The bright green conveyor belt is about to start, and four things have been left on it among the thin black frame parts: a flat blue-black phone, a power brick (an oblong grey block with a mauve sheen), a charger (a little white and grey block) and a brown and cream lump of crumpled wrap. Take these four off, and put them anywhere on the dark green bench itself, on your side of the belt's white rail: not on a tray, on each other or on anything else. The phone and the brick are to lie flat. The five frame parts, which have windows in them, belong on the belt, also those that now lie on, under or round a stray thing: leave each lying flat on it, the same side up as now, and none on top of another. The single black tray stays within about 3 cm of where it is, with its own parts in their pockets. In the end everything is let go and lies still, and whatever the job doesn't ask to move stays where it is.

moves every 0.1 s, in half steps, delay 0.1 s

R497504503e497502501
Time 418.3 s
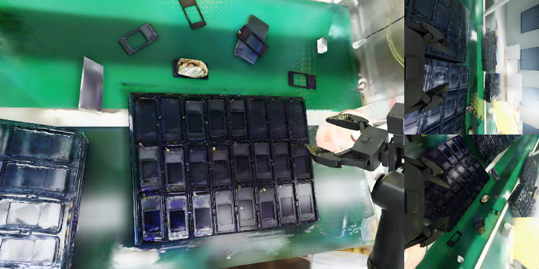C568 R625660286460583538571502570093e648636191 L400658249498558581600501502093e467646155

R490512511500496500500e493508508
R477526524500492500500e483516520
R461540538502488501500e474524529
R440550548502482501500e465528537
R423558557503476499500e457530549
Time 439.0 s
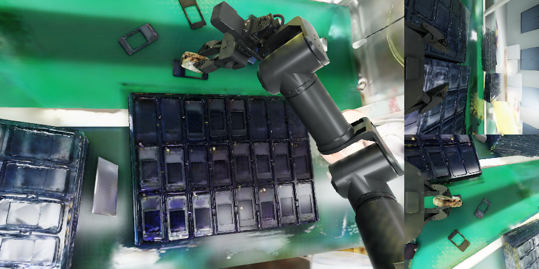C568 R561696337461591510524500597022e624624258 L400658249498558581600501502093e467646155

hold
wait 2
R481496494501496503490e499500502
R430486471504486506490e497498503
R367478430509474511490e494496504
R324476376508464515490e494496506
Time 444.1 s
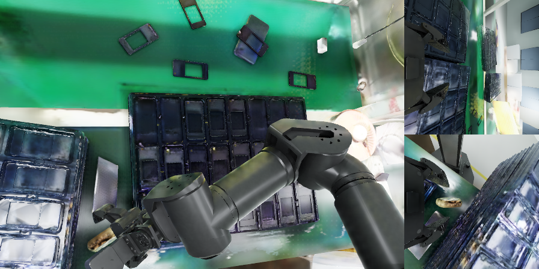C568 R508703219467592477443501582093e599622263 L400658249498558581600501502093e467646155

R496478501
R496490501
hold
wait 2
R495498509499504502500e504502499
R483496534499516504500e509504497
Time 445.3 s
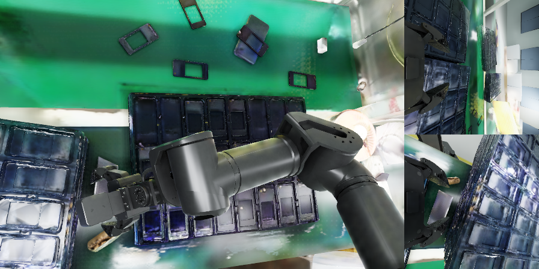C568 R499697250455589490483502599093e604623262 L400658249498558581600501502093e467646155

R530492707486582506500e539512489
R561498707484584505500e544510487
R592502698482582503500e544508487
R611504677480578502500e542506488
R621508653480574504500e540506488
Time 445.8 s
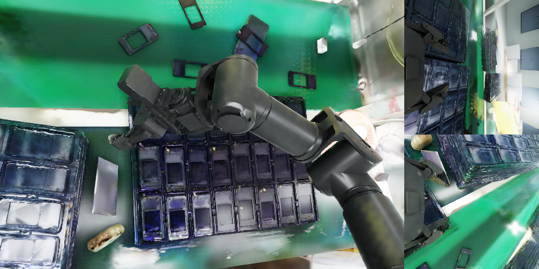C568 R515695300453587512552516584093e614625259 L400658249498558581600501502093e467646155

R622512623480566502500e536506486
R611512593482554503500e529504488
R587510564487538502500e524502491
R556508535493524502500e516502495
R522504511497510501500e508502496
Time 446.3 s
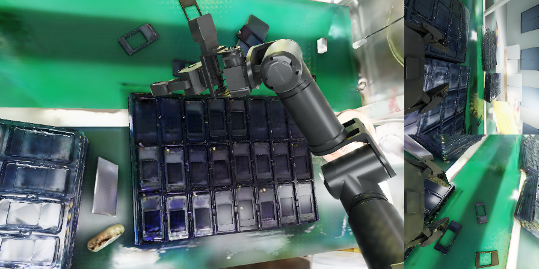C568 R539697322458588520581527553093e620626257 L400658249498558581600501502093e467646155

R506506500
hold
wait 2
R514500528503510499500e497500501
R559496599510536495500e495498503
R630490676518568491500e492498504
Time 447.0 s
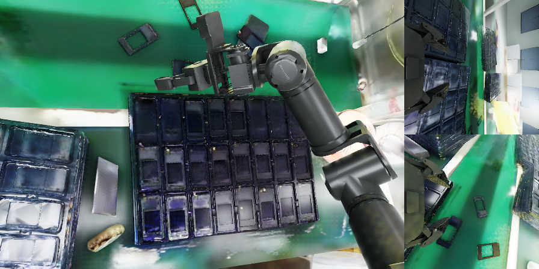C568 R544697331462588528587524544093e621626257 L400658249498558581600501502093e467646155

R706490703519592485500e492496506
R762504671512606483500e492496506
R781526599499608483500e492498504
R760546527490598484500e492498504
R702550481485576487500e495500503
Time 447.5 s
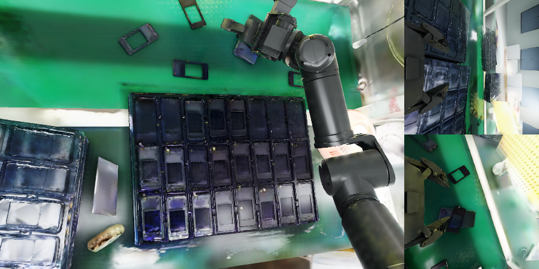C568 R609700366516587546591505459093e619626258 L400658249498558581600501502093e467646155

R617538468487546494500e496500501
R541514484496518501500e498500499
R507500498
hold
hold
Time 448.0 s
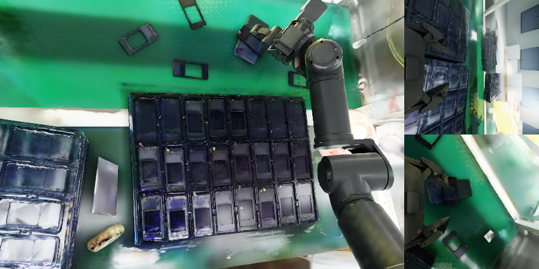C568 R624705362526589537581501442093e619626258 L400658249498558581600501502093e467646155

hold
R502508501504500495460
R506516502509500492460
R501522498506498496460
R501520496501498498472
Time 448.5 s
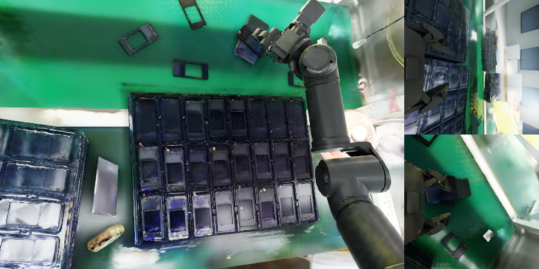C568 R624707362529587541582500442056e619627256 L400658249498558581600501502093e467646155

R500512500500500500487
R500510500500500500494
R497504501500500500460
R497502501500500500460
R503502499500500500467
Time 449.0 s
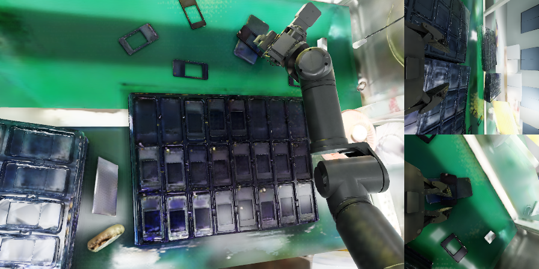C568 R624709363528587541582501442017e618628256 L400658249498558581600501502093e467646155

R505504497499500497484
R503504497499500497484
R503504497500502500484
R503498497
R503492497
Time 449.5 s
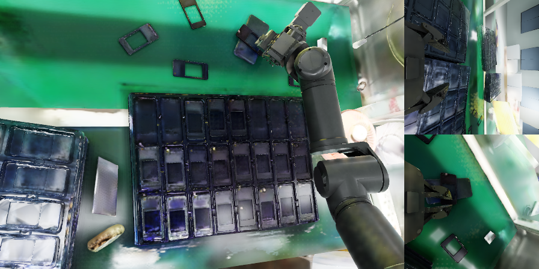C568 R624709363528587541581501442017e618628256 L400658249498558581600501502093e467646155

R503480499
R501470503
R501466503
R499468502
R501480503
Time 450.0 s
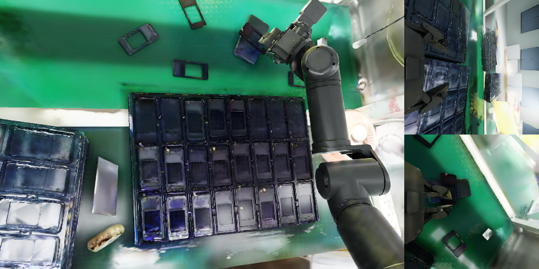C568 R624704362529587541581500442017e620628255 L400658249498558581600501502093e467646155

R501492503
hold
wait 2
R439502506501478498490e489502501
R302512501501434498490e464510501
R189522473500400500490e444516499
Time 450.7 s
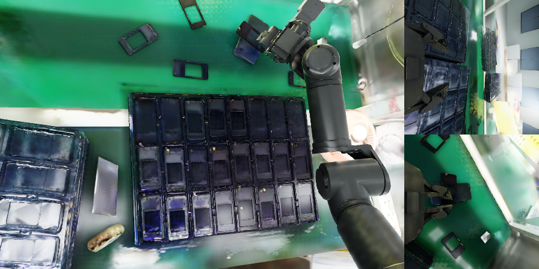C568 R609703363521586546591500459017e618629255 L400658249498558581600501502093e467646155

R290514472502436501490e461510498
R377508471500462500490e478506497
R448504485501480498490e489500501
R466500493500490500490
hold
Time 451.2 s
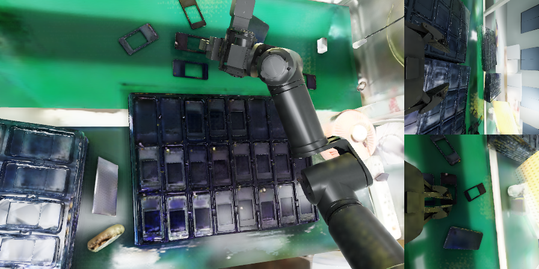C568 R574706357502587550600500495017e611631254 L400658249498558581600501502093e467646155

hold
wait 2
R500508500
R500516500
R500516500
R498516499
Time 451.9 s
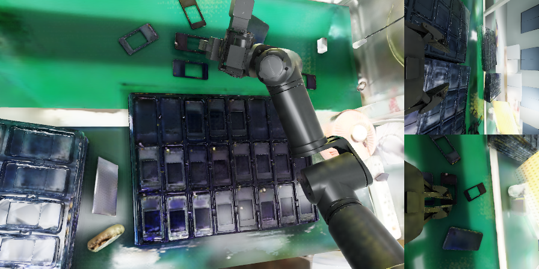C568 R575708357502587550600500496017e611631255 L400658249498558581600501502093e467646155

R497514501
R498512499
R500508500
R499508502
R499506502500502500519
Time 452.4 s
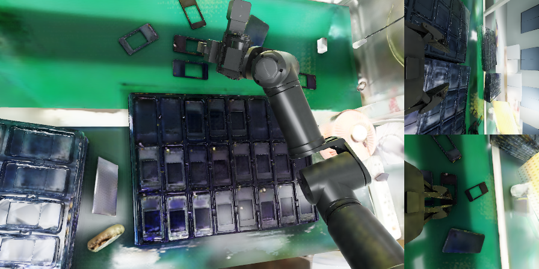C568 R575711357502587550600500496017e610631255 L400658249498558581600501502093e467646155

R498502499500502500519
R500500500500500500516
R500500500500500500507
R500494500500500500540
R500488500500500500540
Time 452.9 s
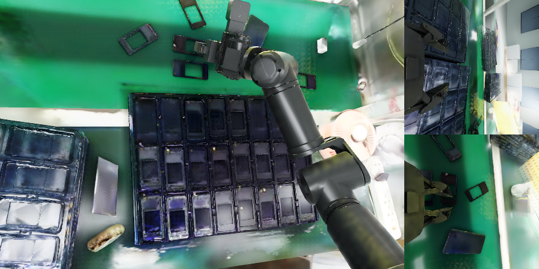C568 R574711357502587550600500495039e610631255 L400658249498558581600501502093e467646155

R499482502502500501540
R502480501500500500531
R503482499500500500520
R501478503500502500511
R502486501
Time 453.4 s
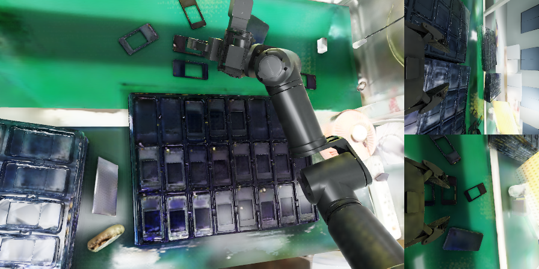C568 R574707357503587550600500495092e611631255 L400658249498558581600501502093e467646155

R499494502
hold
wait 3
R521500513504506501500e506502496
R578504544515522500500e511508491
R648510569524540497500e518512485
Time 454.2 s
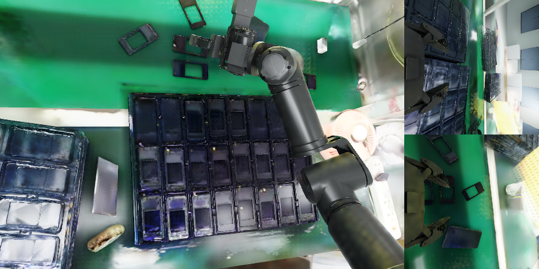C568 R580705362505584554599501488092e612631254 L400658249498558581600501502093e467646155

R692512564528548492500e519514481
R685508545526542492500e519512481
R628508520516526495500e513508487
R556508503505510497500e506504494
R511504499
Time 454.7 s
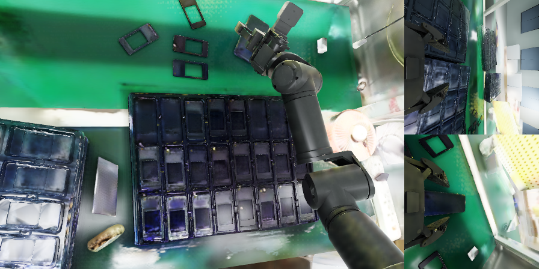C568 R616706373527572564592500461092e615634251 L400658249498558581600501502093e467646155

hold
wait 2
R500510500503502499500
R499518502508504496500
R497526497
R496530494
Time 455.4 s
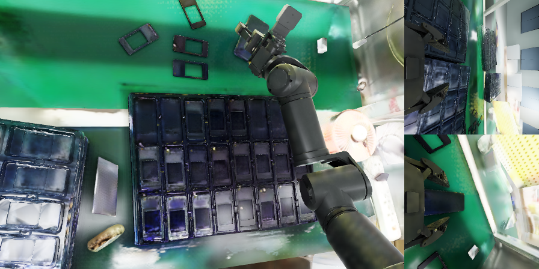C568 R616708373529569566591501459092e613634251 L400658249498558581600501502093e467646155

R501524496
R500518500
R499512502
R500510500
R500504500500500500466
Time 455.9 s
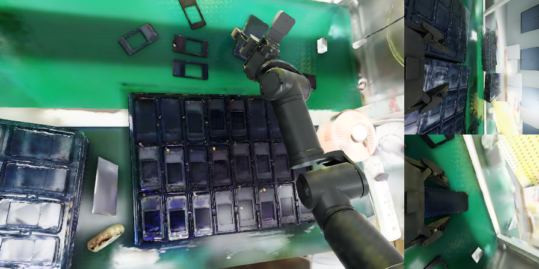C568 R616713373529570566591500459092e611634251 L400658249498558581600501502093e467646155

R500502500500500500466
R499500502500500500471
R499502497500500500482
R501502498500500500482
R501502498500500500482
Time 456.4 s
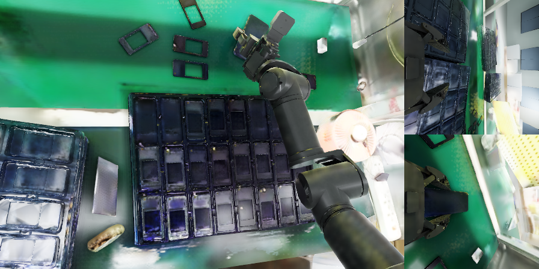C568 R616713373529569566591500459077e611634251 L400658249498558581600501502093e467646155

R501496498
R501490498
R502478501
R503468503
R504462506
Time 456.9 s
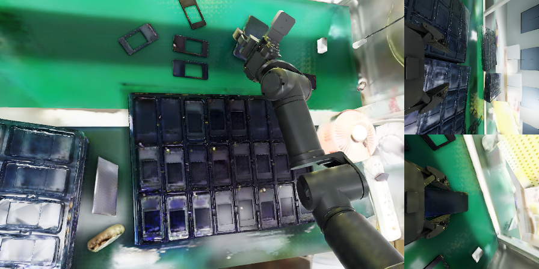C568 R615710372529570565591500459077e613634250 L400658249498558581600501502093e467646155

R503464505
R503466505
R503464505
R505464504
R504464506
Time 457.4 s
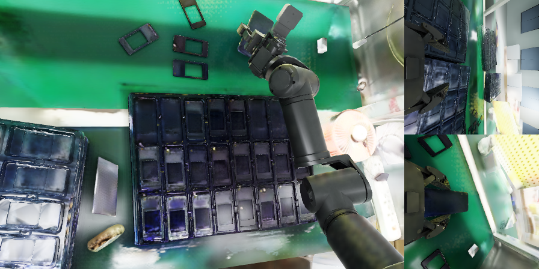C568 R615703372529570565591500459077e615635249 L400658249498558581600501502093e467646155

R503464505
R503464505
R505464504
R505464504
R503476503
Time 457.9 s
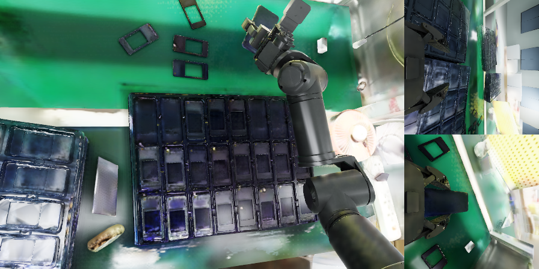C568 R615697372529570565591500459077e617635248 L400658249498558581600501502093e467646155

R503488505
R503494503
R504496501
R503494503
R503494503
R501494503
R501496503
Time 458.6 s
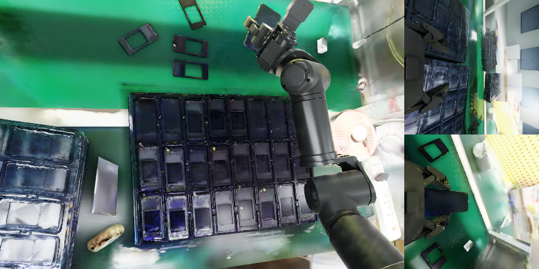C568 R616695372529570566591500459077e617635248 L400658249498558581600501502093e467646155

hold
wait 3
R504500499e503500499
R519502493502504501490e509504492
R540506486504510499490e521508481
R566512473507514498490e533512471
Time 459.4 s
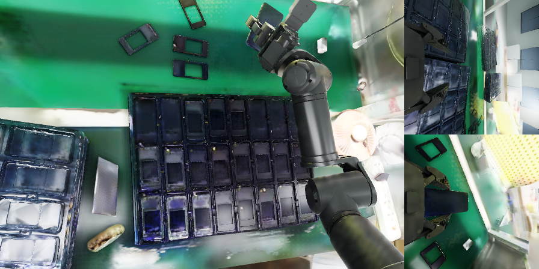C568 R620694372531568566590502456077e620636246 L400658249498558581600501502093e467646155

R583514464507516498490e543514459
R601514453509520499490e551514451
R615506444511524497490e560510444
R625502431512526495490e567506435
R628496422512526495490e571498428
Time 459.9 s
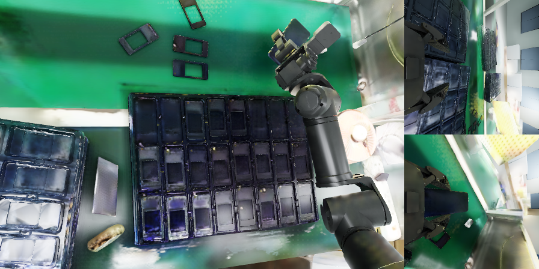C568 R646694361545560566579507440077e633637234 L400658249498558581600501502093e467646155

R629488413513526498490e576490426
R627480406513526498490e579480425
R621474398511526497490e579468425
R610470393511526497490e580456429
R598468393511526499490e576446434
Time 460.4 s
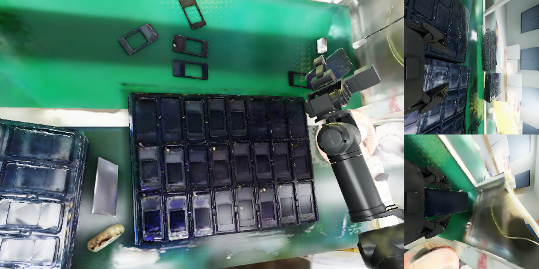C568 R677686338561551560561517423077e652631217 L400658249498558581600501502093e467646155

R582472390506524502490e572438441
R569474390503522503490e567430448
R555480389503520505490e560422458
R543490388498520506490e554420469
R531498386493522508490e546420481
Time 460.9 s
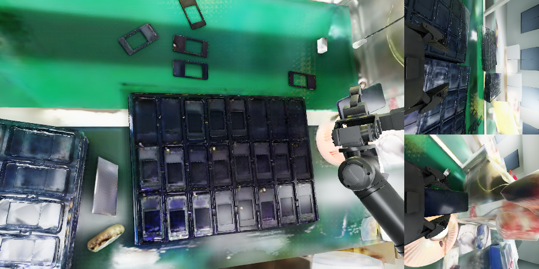C568 R694679311570552549542525413077e668614206 L400658249498558581600501502093e467646155

R524504381491522510490e539420489
R519514376487524508490e532424498
R506516378484522510490e525430506
R501518380482520509490e520436511
R499520378480522508490e514444515
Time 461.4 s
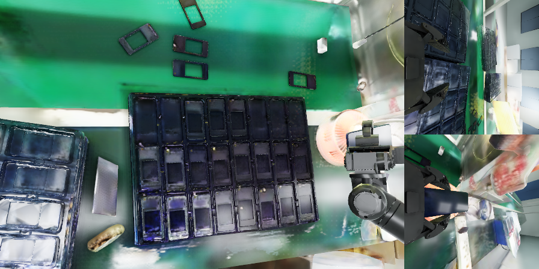C568 R697681282573562527519519404077e676597206 L400658249498558581600501502093e467646155

R496518381480522508490e510452520
R494514389481520507490e506460521
R493510397482518505490e504468520
R494508408482516503490e503476518
R495504425485512501490e501482515
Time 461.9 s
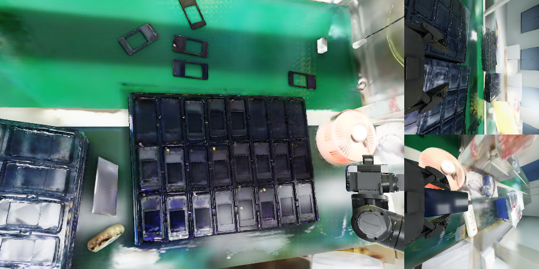C568 R696684257572569505501507400077e678587210 L400658249498558581600501502093e467646155

R497502444489508501490e501486511
R501502465494506500490e500492506
R502502482e499496502
R501500492
R502500494
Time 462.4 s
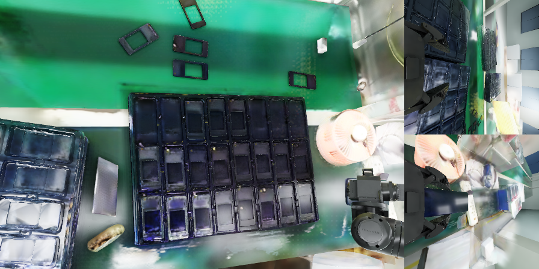C568 R695684248572570497495501400077e678585212 L400658249498558581600501502093e467646155

R501500496
R504500495
R504500495
R501500496
hold
hold
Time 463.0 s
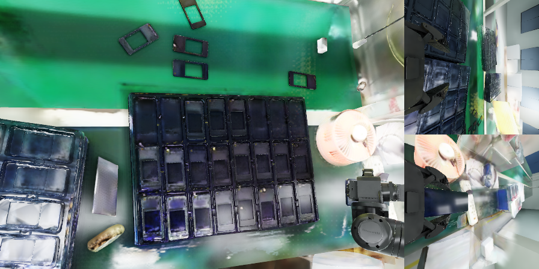C568 R695684247572569497495500400077e677586213 L400658249498558581600501502093e467646155

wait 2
R501512498
R500524500
R501530504
R500528506
R501528504
R499528504
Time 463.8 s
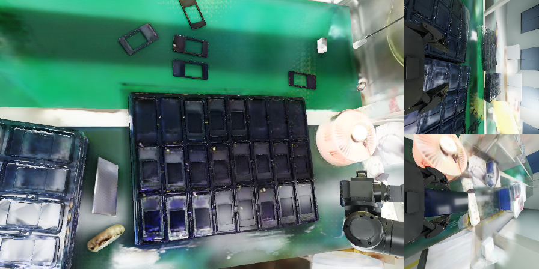C568 R695691247572569496495500400077e676590215 L400658249498558581600501502093e467646155

R499528504
R500530506
R501530504e496532480
R499530504e495532475
R500530500
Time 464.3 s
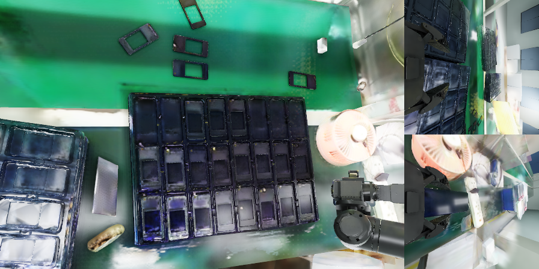C568 R695698247572569497495500400077e675596214 L400658249498558581600501502093e467646155

R499528502
R499528504
R500530506
R500530506
R499528504
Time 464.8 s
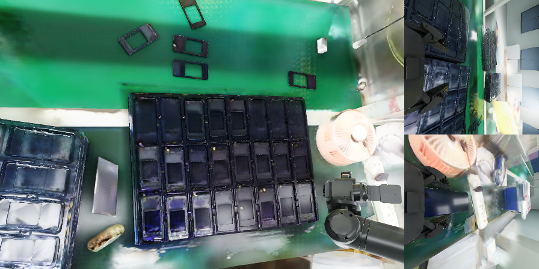C568 R695706247572569496495500400077e673604210 L400658249498558581600501502093e467646155

R499528504
R499528504
R500520506
R500514506
R501506504500498500517e495508488
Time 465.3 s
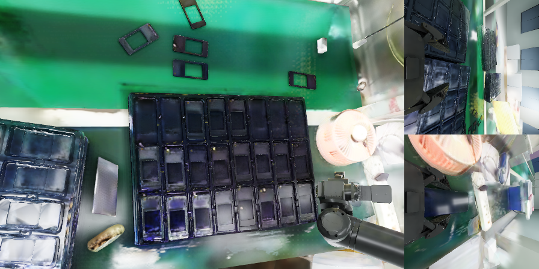C568 R695712247572569496495500400077e671609207 L400658249498558581600501502093e467646155

R499502502500498500517e497506489
R502500501500502500514
R502502501500502500507
R499496502
R499490502
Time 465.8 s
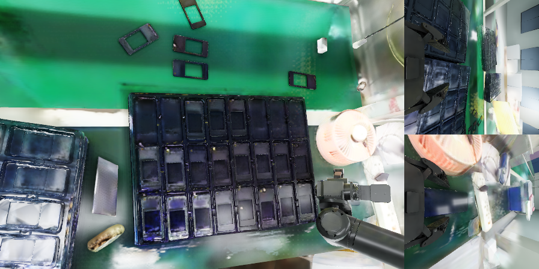C568 R695712247572569497495500400092e671609206 L400658249498558581600501502093e467646155

R499478502
R500472500
R500472500
R499472497
R498470499
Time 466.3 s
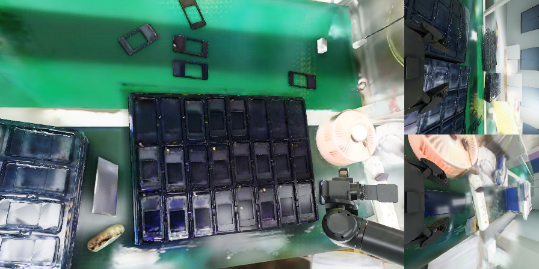C568 R695705247572569497495501400092e673604208 L400658249498558581600501502093e467646155

R500470500
R500484500
R499484497
R499476497
R500470500
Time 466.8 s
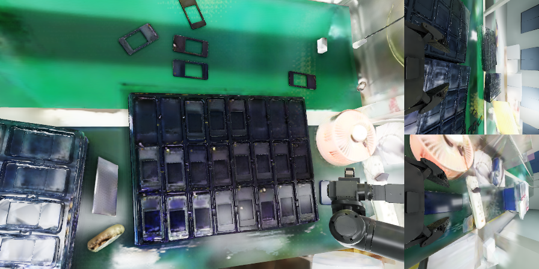C568 R695699247572569497495501400092e675598210 L400658249498558581600501502093e467646155

R500470500e507474498
R499472497e508476496
R501472498
R500470500
R500470500
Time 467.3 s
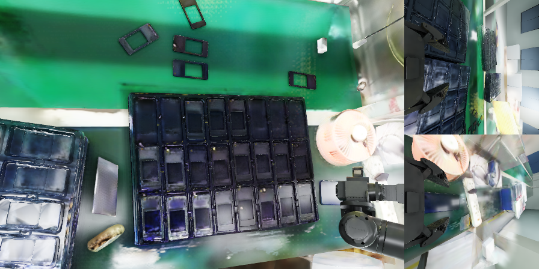C568 R695692247572569497495500400093e677592211 L400658249498558581600501502093e467646155

R500470500
R500470500
R498482499
R499494497
hold
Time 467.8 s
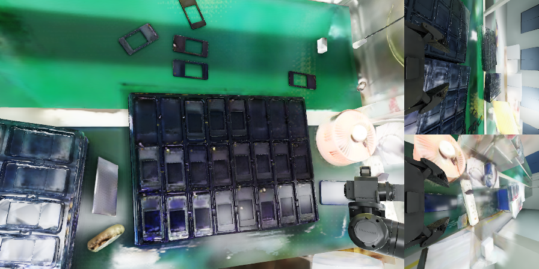C568 R695686247572569497495500400093e677588210 L400658249498558581600501502093e467646155

hold
hold
R501500509502498501500e501502496
R509500532505492497500e499506496
R517496564513486494500e499512496
R524490596518482491500e497520495
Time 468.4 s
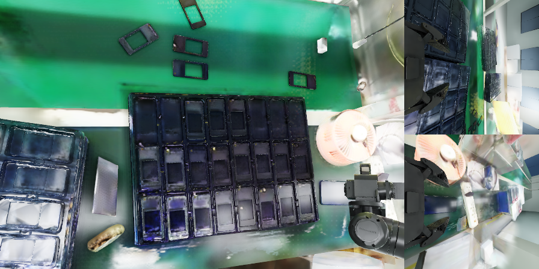C568 R697686254573568504501505400093e677589210 L400658249498558581600501502093e467646155

R528484621523478488500e496526494
R532474643526472483500e493532496
R532464653525470481500e490540497
R532456662526470479500e488546498
R529450663526468477500e484552503
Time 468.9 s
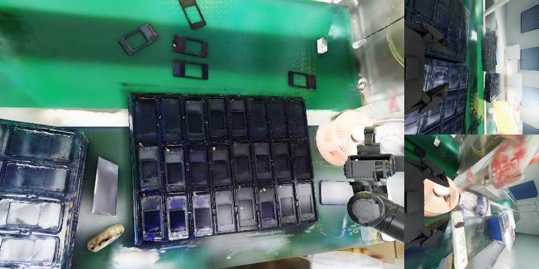C568 R704679290577552537529522407093e675598209 L400658249498558581600501502093e467646155

R524450659521468475500e480556510
R520454652515470473500e476558517
R516460646512470475500e471560526
R509474635507472477500e467560531
R504490625500474479500e460558540
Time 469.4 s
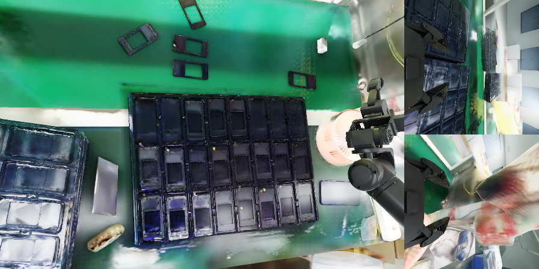C568 R706669329570529565562521424093e670610212 L400658249498558581600501502093e467646155

R500506616495476484500e457554549
R500500500500500500500
R500500500500500500500
R489526515490484493500
R503506518496494494500
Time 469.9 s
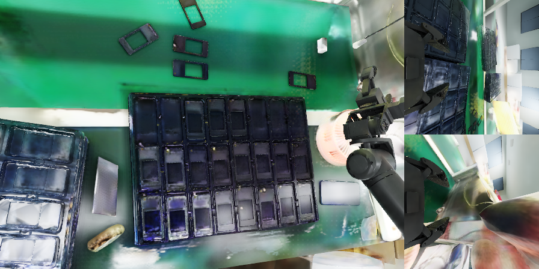C568 R705671336565528570569515429093e667616213 L400658249498558581600501502093e467646155

R501498504
hold
hold
R489504501500500500495
R477508501500500500495
R469510505497496501491
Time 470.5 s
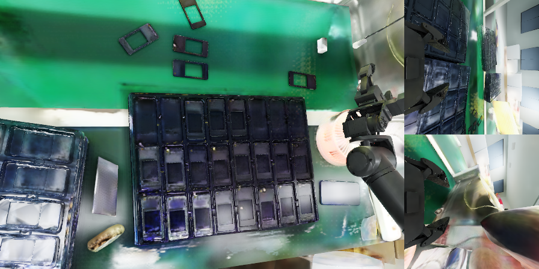C568 R704671337566527570569514429091e666616215 L400658249498558581600501502093e467646155

R468510507495494503493
R475508507495494503495
R475512507496494501492
R474514508496494501494
R471512512493494502495
